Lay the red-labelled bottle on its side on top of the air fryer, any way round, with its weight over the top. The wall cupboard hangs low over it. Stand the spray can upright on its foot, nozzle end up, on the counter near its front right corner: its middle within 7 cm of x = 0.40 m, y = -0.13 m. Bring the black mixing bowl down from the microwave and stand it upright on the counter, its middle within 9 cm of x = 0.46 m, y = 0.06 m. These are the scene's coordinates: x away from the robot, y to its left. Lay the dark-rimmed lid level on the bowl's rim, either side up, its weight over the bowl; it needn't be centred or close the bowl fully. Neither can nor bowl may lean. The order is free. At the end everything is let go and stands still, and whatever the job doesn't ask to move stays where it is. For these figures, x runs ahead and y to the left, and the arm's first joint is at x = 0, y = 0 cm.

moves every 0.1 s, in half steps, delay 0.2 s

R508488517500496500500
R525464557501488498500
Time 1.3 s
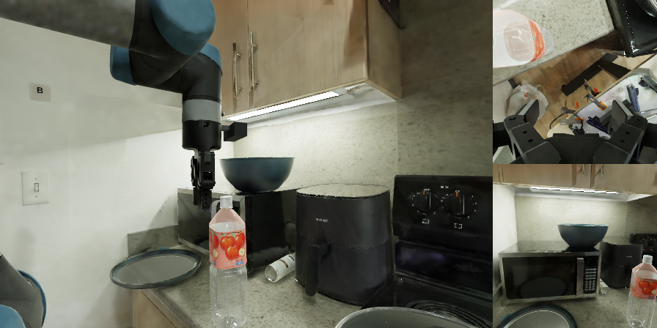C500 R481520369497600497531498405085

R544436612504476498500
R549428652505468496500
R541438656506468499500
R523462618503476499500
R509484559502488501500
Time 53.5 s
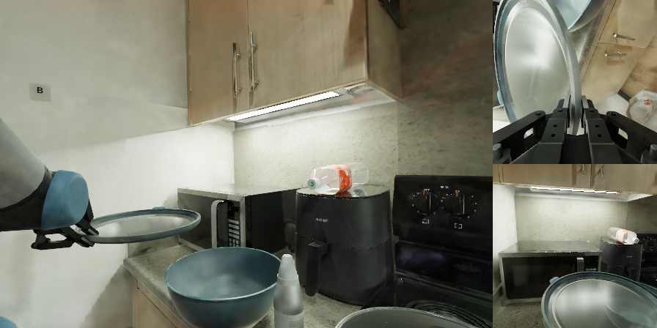C500 R416538388528571565473571435012

hold
hold
hold
R524512504500510500490
R586536511498536499490
R664566509498566499490
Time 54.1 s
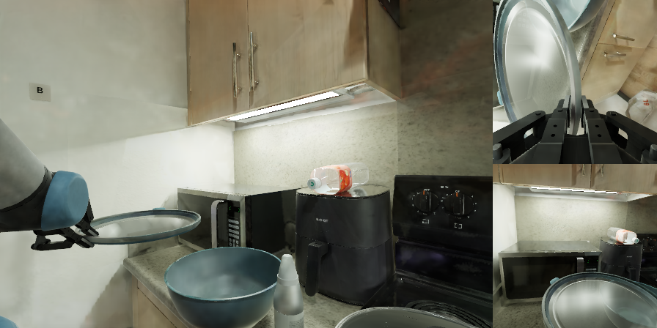C500 R416539388529571564473570434012

R711580492500586500490
R703576468500584500490
R643552464500562500490
R569526478500530500490
R518506495500508500490
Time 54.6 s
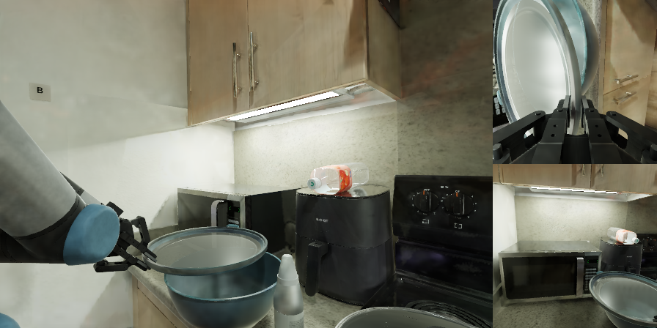C500 R452553386556571542444570456012

hold
hold
hold
hold
R502508501
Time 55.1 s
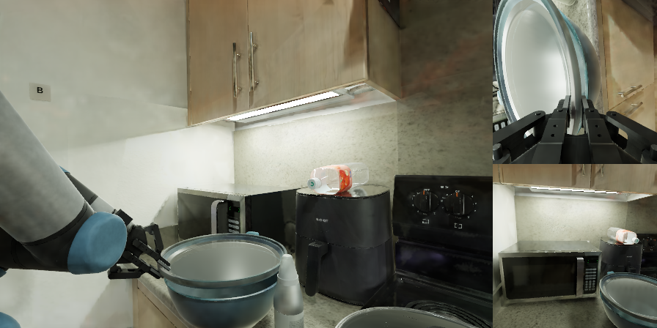C500 R457555384560571537441570460012

R502518501
R500528500
R500528500
R500522500
R501518498
R499510497
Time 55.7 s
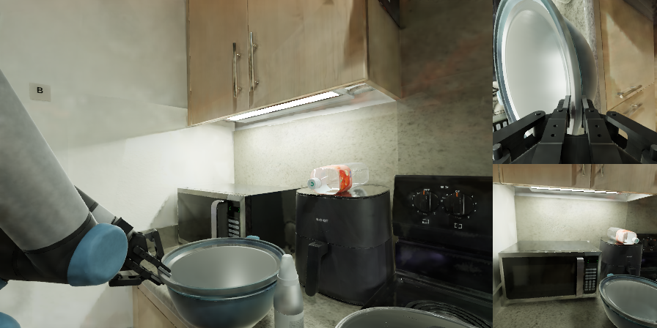C500 R457559385560571537441570460012

R499506497
R498500499500500500516
R500500500500500500516
R500500500500500500519
R500500500500500500510
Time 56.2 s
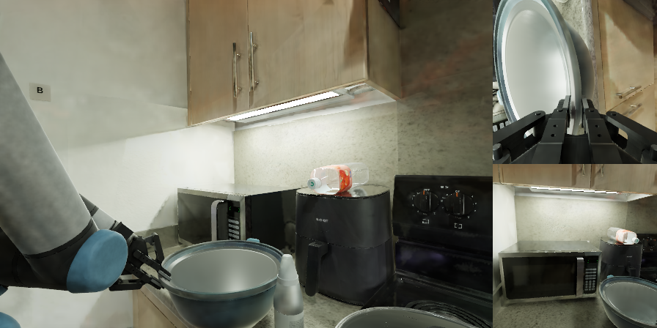C500 R457560384560571537441570461016

R478476486500500500511
R457450474500500500508
R434422462503500499540
R431414460503500499540
R452440471502500501540
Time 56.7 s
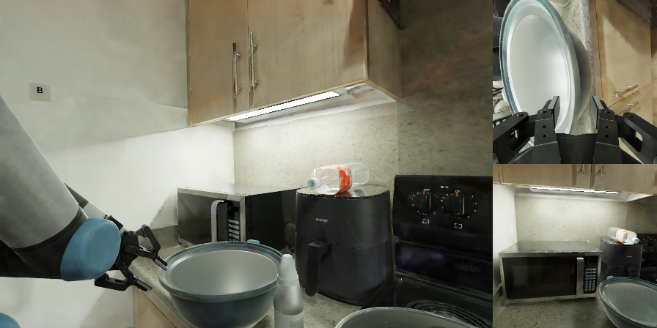C500 R453555381560571536441570460038

R479472489500500500537
R499500502500500500524
R501498503500500500511
hold
hold
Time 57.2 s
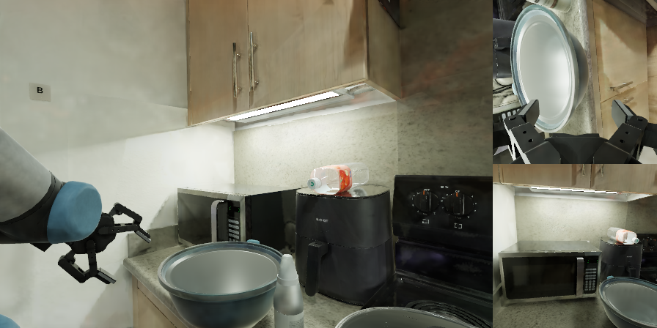C500 R445547377560571537441570461085

hold
hold
hold
hold
hold
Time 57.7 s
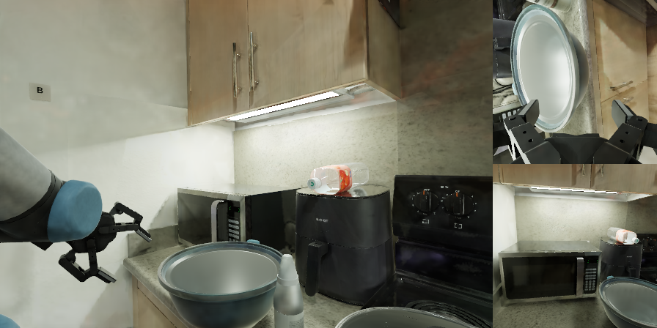C500 R445546377560571537441570461085

hold
hold
hold
hold
hold
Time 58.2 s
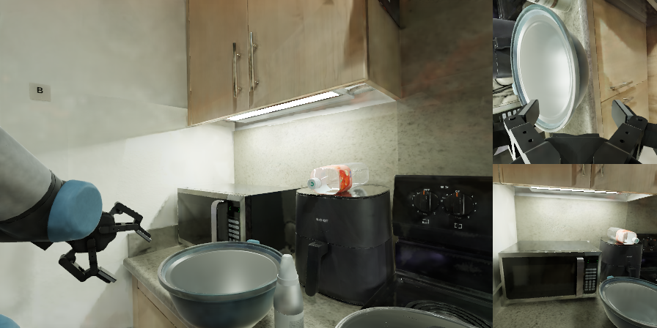C500 R445546377560571537441570461085

hold
hold
hold
hold
hold
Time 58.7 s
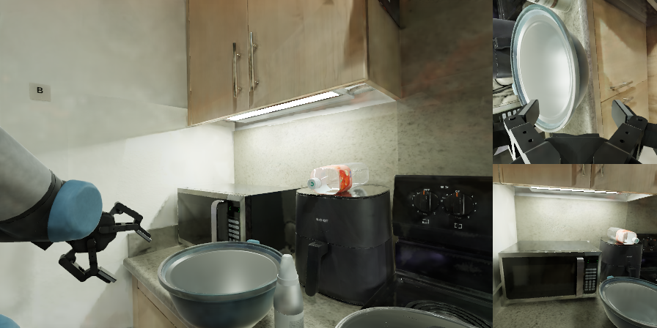C500 R445546377560571537440570461085

done
